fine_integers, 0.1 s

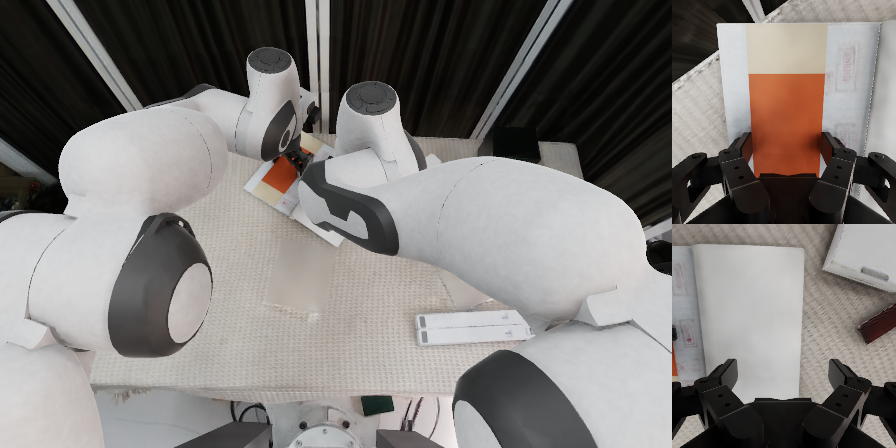R 579 -27 80, 0 2 -100, -50 -87 -2, 85. L 686 124 18, -1 0 -100, -50 -87 1, 63. Camera 218 7 845, 37 0 -93, 5 -100 3
57866,-2726,8019,-30193,8005,18,8493,68597,12402,1797,30299,-8106,-188,6338

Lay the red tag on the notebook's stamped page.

59090,-3081,5043,-30168,7994,-28,8493,68758,12519,1924,30377,-7999,-101,8500
